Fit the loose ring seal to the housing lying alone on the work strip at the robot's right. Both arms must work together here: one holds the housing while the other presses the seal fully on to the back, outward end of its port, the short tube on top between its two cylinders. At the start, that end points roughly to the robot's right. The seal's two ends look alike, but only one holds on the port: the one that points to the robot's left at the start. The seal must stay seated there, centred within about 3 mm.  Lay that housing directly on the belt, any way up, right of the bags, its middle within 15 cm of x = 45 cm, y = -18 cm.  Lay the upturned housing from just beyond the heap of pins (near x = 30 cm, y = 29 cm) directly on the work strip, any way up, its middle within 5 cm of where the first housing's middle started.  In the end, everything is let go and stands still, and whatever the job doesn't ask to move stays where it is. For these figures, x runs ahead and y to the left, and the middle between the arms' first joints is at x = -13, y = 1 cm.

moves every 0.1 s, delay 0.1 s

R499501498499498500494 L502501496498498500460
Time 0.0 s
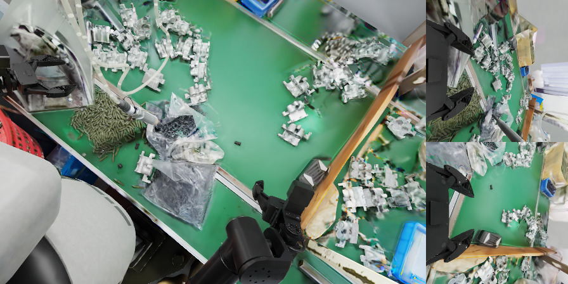C578 R552698257518583553594501467093e481656177 L381696351569559542550503414093e344642237

R497502495498497499494 L503502493496495500460
R494504489494493499495 L508503483492489501460e496488480
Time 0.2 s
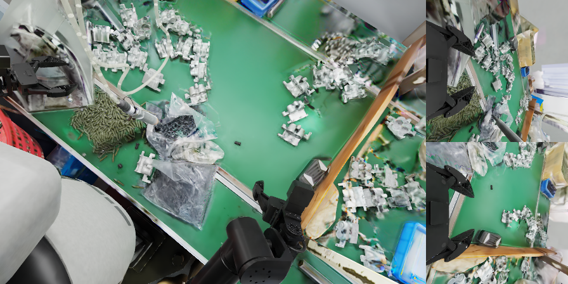C578 R552698256517583553595500469089e482655176 L381696350567560543553500415072e344641235

R491506484491490498500e518491475 L511505475489485501462e496484474
R490507480489488497500 L516506464486483501478
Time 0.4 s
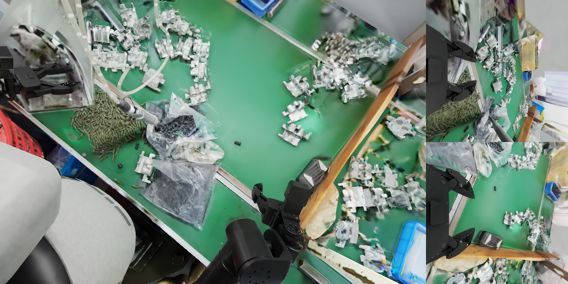C578 R551699254515585550596498474087e484654173 L382697348563563545561496421051e344640232

R485509478488486498500 L518506461484479501487
R486508477488485498500 L521504462484478501500e500487481
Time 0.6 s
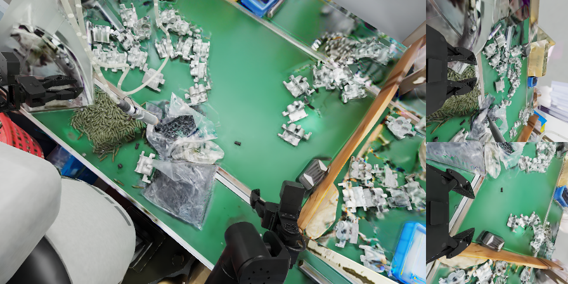C578 R549700250513589544598495483087e488652167 L384699340555569547572488432036e345638226

R486508476488484497500 L520505461483479501500
R487509476488485497500 L517506460483480502500
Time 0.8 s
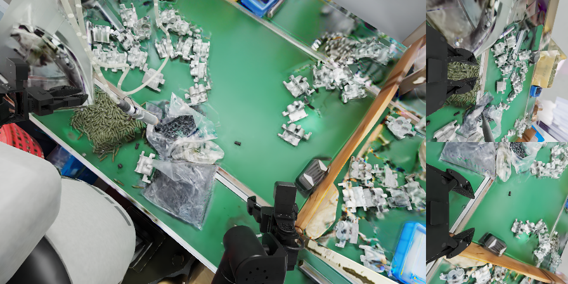C578 R546702244509593537600491497087e493648161 L389701330545577546585479451034e346635222

R485509476488485497500 L516505463484479502500e496495497
R486508476488485497500 L513507462483478502500
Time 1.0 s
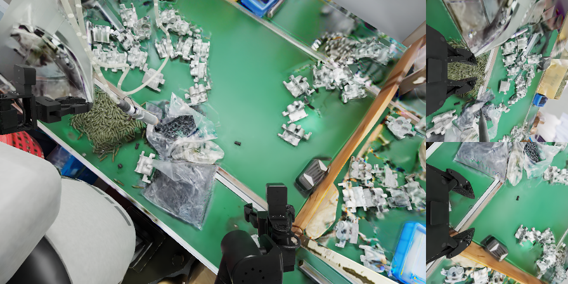C578 R543704239508595530599489508087e496644156 L393702324539581543591475466034e345634222

R485509476487485498500e512486485 L514508459481476502500
R486509477487485498500e512486487 L516511455479474502500
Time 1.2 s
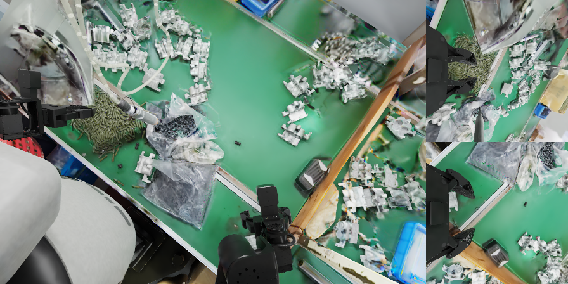C578 R541705236508597524598488517087e498642154 L394703319533585541594474478034e345634221

R486509477488485498500 L517513452478474502500e497492493
R486509476488485497500 L520515449478474501500e498492492
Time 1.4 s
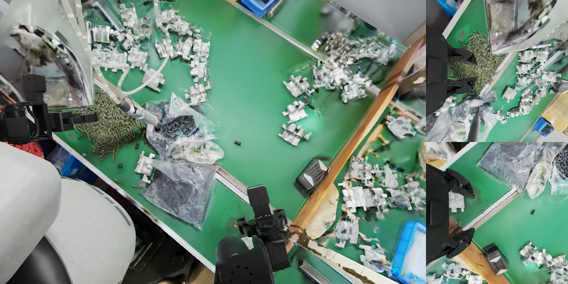C578 R538707230507599514594489531087e502638151 L397705310522591534596474506034e345633220

R486508476488485497500 L521515452480478500500
R485508476487484498500 L520513456482479500500
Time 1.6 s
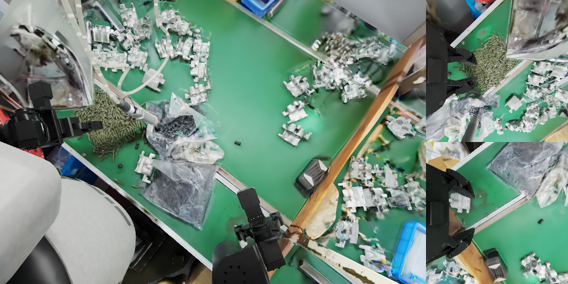C578 R536708225509599507590489541087e505635149 L400708300517596524594477525034e346632218

R486508476487485498500 L520512458482478500500e503500497
R486508477488485498500 L521512457482479500500e502501500
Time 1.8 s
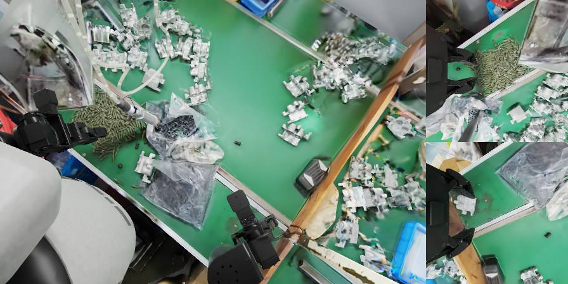C578 R533709221510599499585492552087e508632147 L404711292513598514588482544034e347632217

R486509477488485498500e520484499 L520512457482479500500
R487508478489486498500e519486501 L519510463484481500500
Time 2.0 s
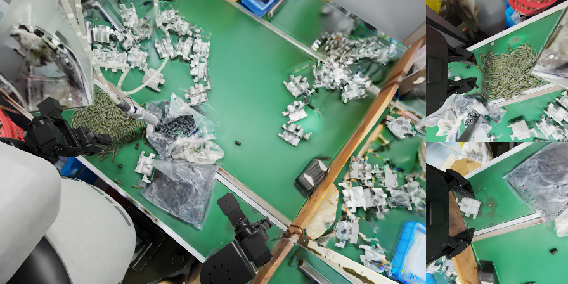C578 R531711217512599493581494559087e511630147 L406712286512599506582487556034e348632217

R489506481490487498500 L518508467486483500500e505506503
R492504487493492499500 L513506478491489500500e499505506
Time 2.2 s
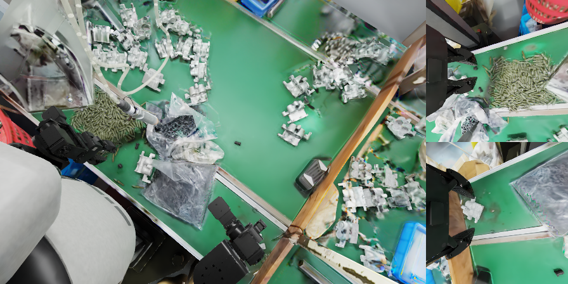C578 R528712212515598486573498568087e514627147 L410715277512599495570495571034e350633217

R496503492496495499500 L508504485494494500500
R500502497498497499500 L503502493497497501500
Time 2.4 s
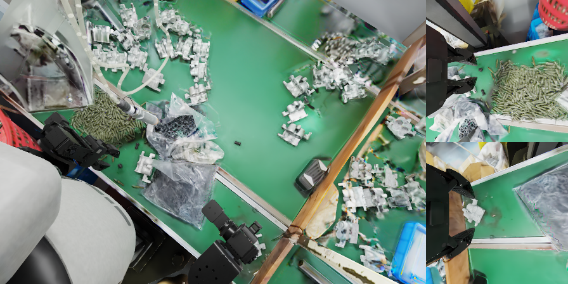C578 R527713211516597484571500571087e515627147 L412715274512599491567498574034e350634217

Re505498502 L501501498e497501504
Re505498502 Le494501505
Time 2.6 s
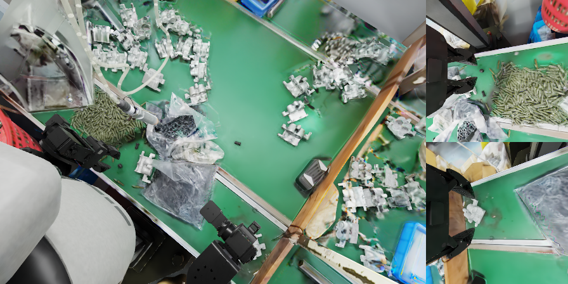C578 R527713210517597483570500571087e515627147 L412715273512599491566499575034e350634217

hold
hold
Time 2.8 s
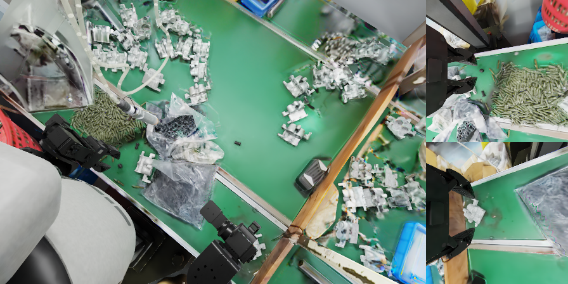C578 R527713210517597483570501572087e516626148 L412716274511599491566499575034e349635218

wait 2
R502500499500503500500 L501502499501502500500
R503501499500506500500 L501503498501503500500
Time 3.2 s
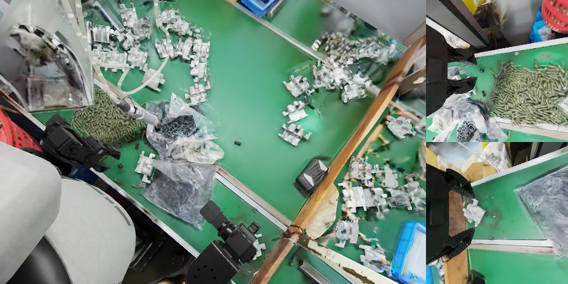C578 R528713210517597483570501571087e516627148 L412716273511599491567499575034e349635219

R505504498500514500500 L501508497501506501500e484504519
R508506497501520500500 L502512496502508502500e481506526
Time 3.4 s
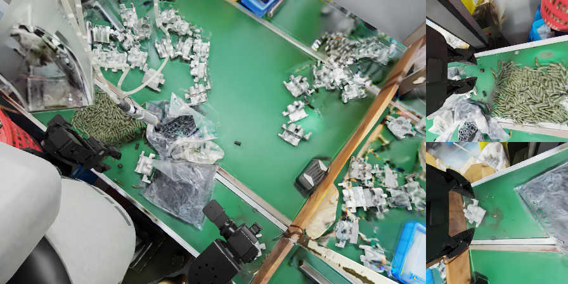C578 R528714209515597481577501564087e515628149 L412717273511599491569499572034e347635221

R511508497501523500500e495515512 L503515496503509502500
R512509496500525500500e496516515 L503516496502508502500
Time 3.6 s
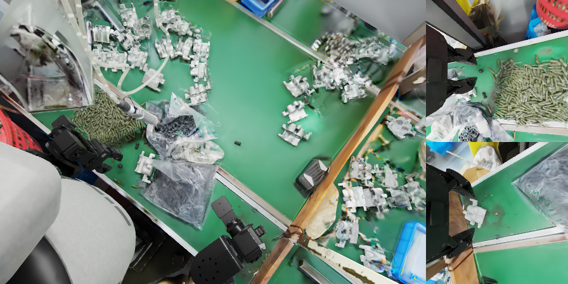C578 R530715208511597479587501550087e514632151 L413720272509599493574499568034e344636225

R511513497500521500500 L502515497501504502500e491506521
R509518496500516499500 L502514499e489506524
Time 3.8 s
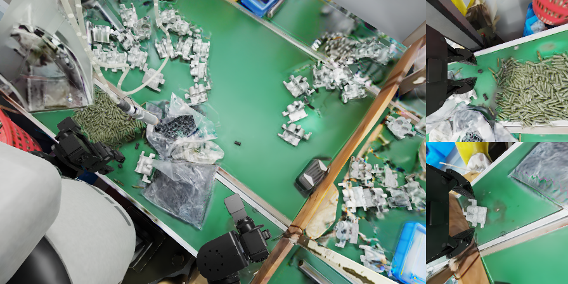C578 R533718207508597478593501536087e512634153 L413723272507600493575500566034e343637229

R506522494500509500500 L501512499
R503524494500504500500 L501510499
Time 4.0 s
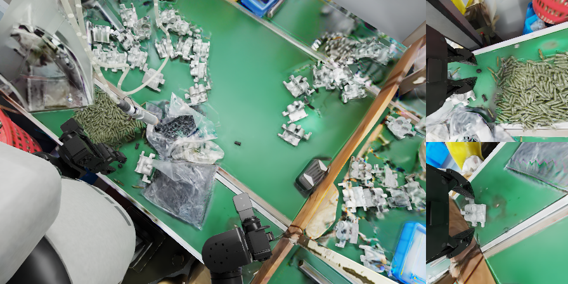C578 R534722206507597477596500529087e510637155 L414726271507600493576500565034e342638232

R500520494 L501508500
R498517494 L501506500e493502516
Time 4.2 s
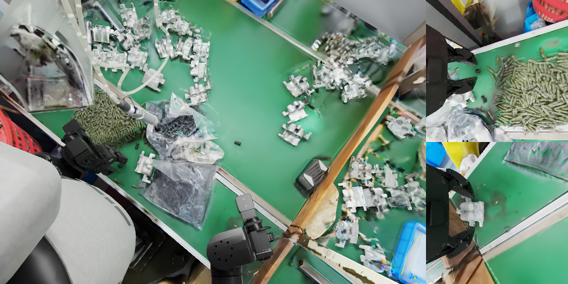C578 R535726205507597477596499528087e507639155 L414727271506600493576500565034e341639233

R499511496 L501504500e491502519
R498507497e489505499 L500503501
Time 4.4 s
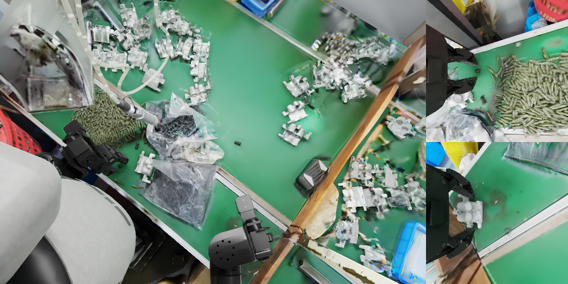C578 R535728204507597477596500528087e506640155 L414728271506600493576500565034e340639236

R498503499e491504500
R498502499
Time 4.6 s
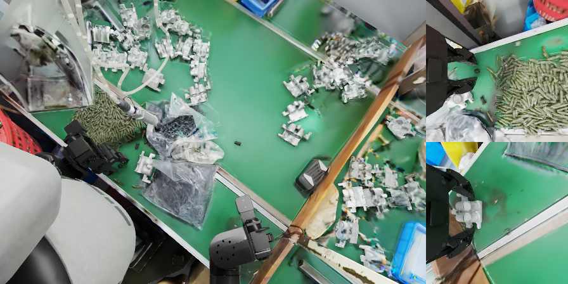C578 R535729205507597477596500528087e505640155 L414729271506600493576500565034e340639237

R499501499500500501460 L500500500500501499466
R499501500500500501460 L500500500500501499466
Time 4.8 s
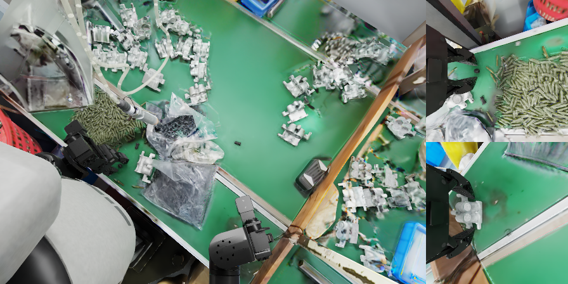C578 R535729204507597477596500527081e504640155 L414729271507600493576499565025e339639237

R499501500500500500460 L499500501500500500476
R500500500500500500460 L500499501500500500489
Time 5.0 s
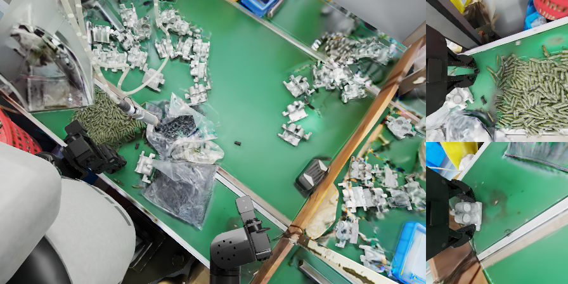C578 R535729204506597477596500527066e504640155 L414729271507600493577499564012e339639238

R499500500500500500460 L500499501500500500489
R499500500500500500460 L500499500500500500489
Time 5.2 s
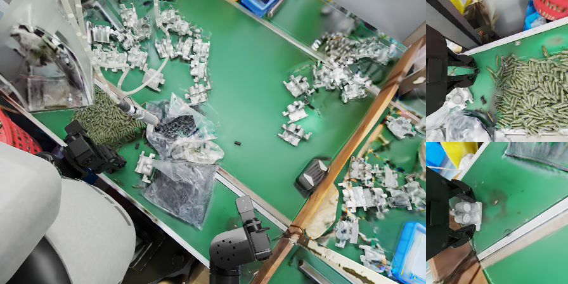C578 R535729204506597477596500527066e504640155 L414729271507600493577499564012e339639238

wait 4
R499495502501500500490 L501496501502502499490
R498491503502501500490 L503491502504504498490
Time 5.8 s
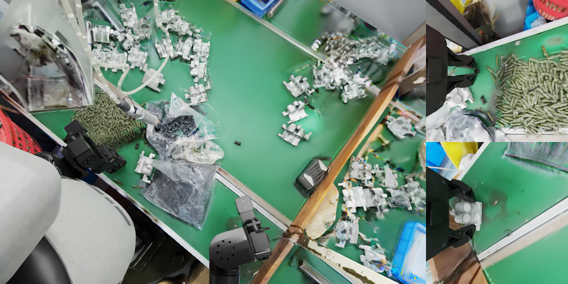C578 R534729205506597477596500527066e504640154 L414728272507600494577498564012e339639238

R498481508505503499490 L509483505509508494490
R497472512507504499490 L514478507512512491490
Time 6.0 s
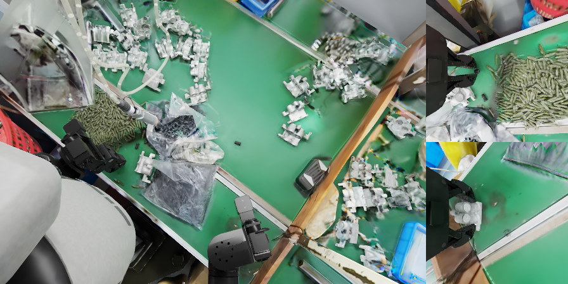C578 R533726206506598480597499525066e504639153 L416725274511599500580491560012e336637238

R495467524512506499490 L518477507515515488490
R494466532517508498490 L523478508518516486490
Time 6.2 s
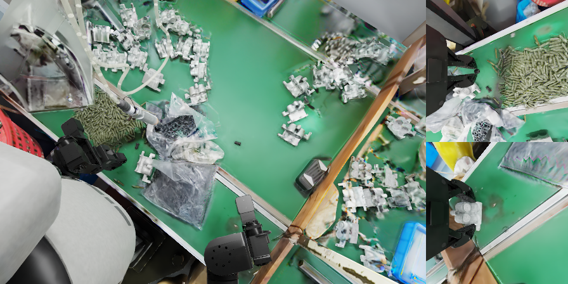C578 R532719210506599487598497521066e503639152 L420720277520597510584478550012e332633239

R492468542521511498490e465513498 L524480506519516486490
R490471546523513499490e452520504 L525480506519516486490
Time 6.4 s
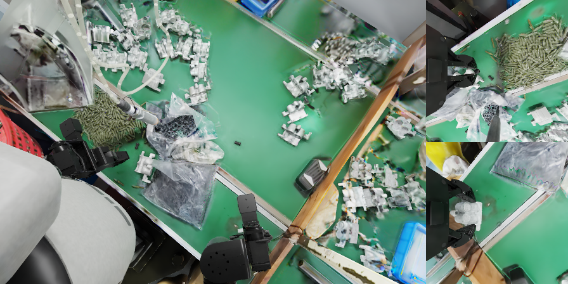C578 R530712218507600502599493513066e497641152 L425716280532592522586462535012e328630241

R490472548524513499490 L526482503518516486490
R491471549525513498490 L527484500518517486490
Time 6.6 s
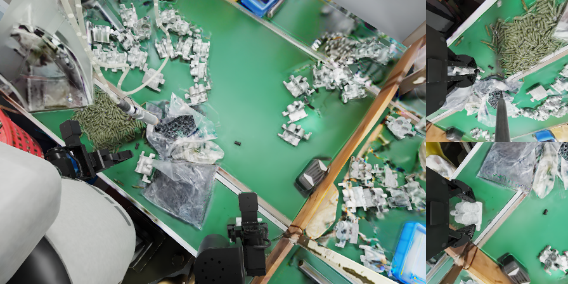C578 R529708226508599514600491505066e490644153 L430712282541587529585452523012e326628242

R490474551525513498490e435517522 L529489490518519488490
R489478550524513499490e434512526 L532492482517519490490
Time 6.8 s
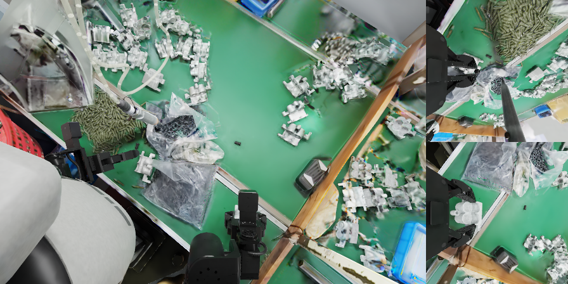C578 R526702239513593534599490492066e475648157 L438707282556575536580440500012e324626244

R488483551523513499490 L537494474517520491490
R488486553523513499490 L540495470518521491490
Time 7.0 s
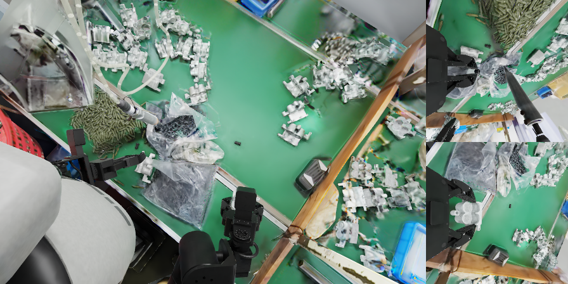C578 R524698250518586548598491481066e462649162 L446705278566566537574436481011e325628245

R486490553523513499490 L544497471517521492490e517519496
R487490552523512499490e487489486 L547498475518521494490e521523498
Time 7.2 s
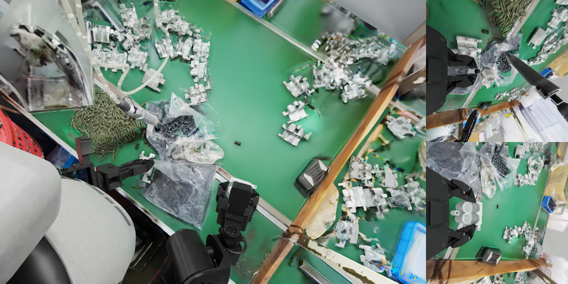C578 R522696261524576560595494470066e454648164 L455704272575557534566436461011e328631245

R487492547521510499490 L550499485520520496490
R489494542519510499490 L554500488520520496490
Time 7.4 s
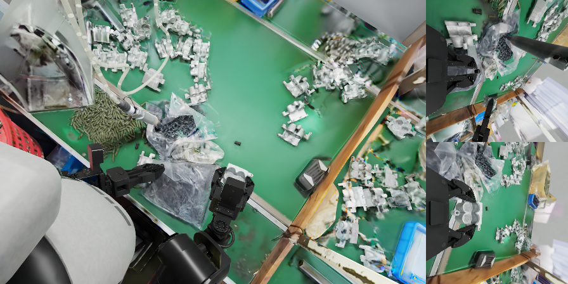C578 R519693272530565570593498462066e452646162 L465704269581550530557442442011e333637246

R490499527512507500490 L557499492521520497490
R492500517506503500490 L557500493522519497490
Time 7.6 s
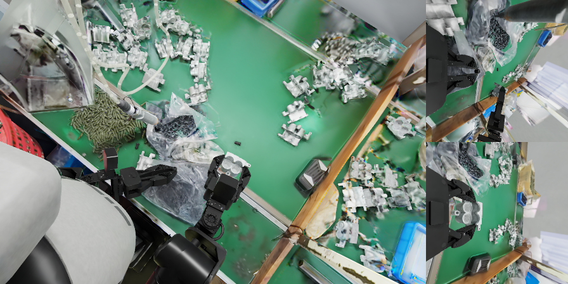C578 R517693278534559574590502457066e450645161 L476704268586545525547451427011e339643249

R497499509503501500490e510501494 L557499494521519497490e540527515
R498498505e516501491 L555501492520519498490e541524516
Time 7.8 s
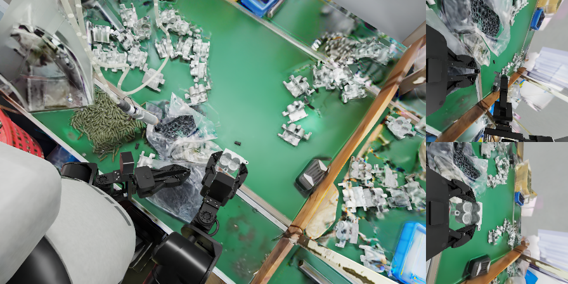C578 R516694279534558574590504456066e452645160 L487703266590539520535463414011e347648253

R501497502 L550500497515514498490
R500497503 L545502498511511498490
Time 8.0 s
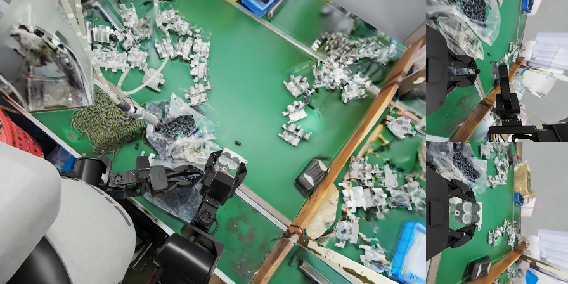C578 R516694279534558574590503456066e453645159 L495703266592537516527472408011e353652255

R500497503e516501492 L535503499507506499490
R501497502e521501489 L526504500503503500490
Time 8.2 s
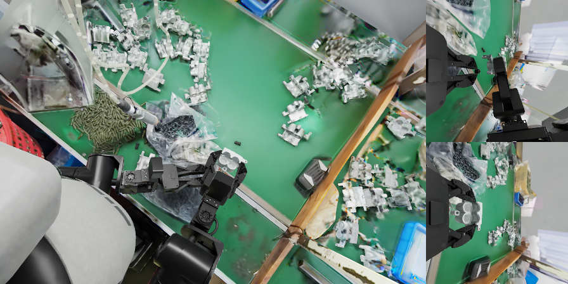C578 R516694280534557574589504456066e456645158 L505703266593535512520479404011e361655258

R501498501 L517504499
R500499501 L511502500
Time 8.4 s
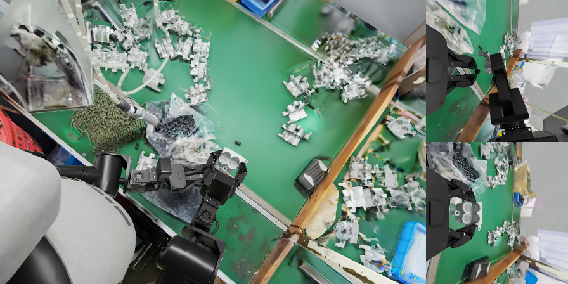C578 R516693280534557575590503456066e458646157 L509704267593535512520479404011e364656259

Re515500493 L505502499
Re515500493 L502501498e502501506
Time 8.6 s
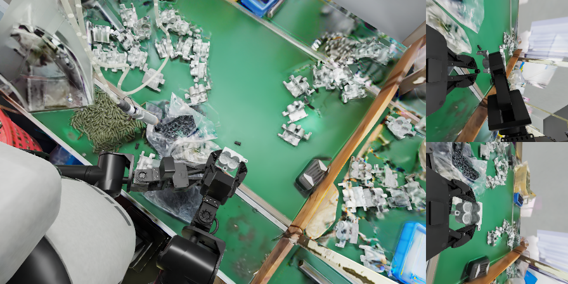C578 R516693280534557575590504456066e459646156 L510704267593535511520479404011e366656259

L500501498e501500506
hold
